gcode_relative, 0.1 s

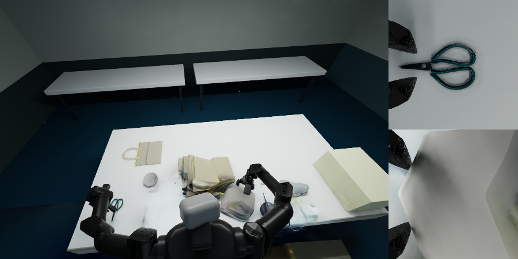R 413 -427 20, 1 0 -100, 42 91 0, 87. L 319 675 62, -5 1 -100, -7 -100 -1, 42. Camera -70 12 1349, 68 -4 -73, -9 -100 -3

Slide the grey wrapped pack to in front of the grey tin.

T1 G91 G1 X-5.8 Y0.5 Z0.2 A0.5 B0.7 C-1.1 S88.4
T2 G91 G1 X0.0 Y0.0 Z0.0 A0.0 B0.0 C0.0 S41.7
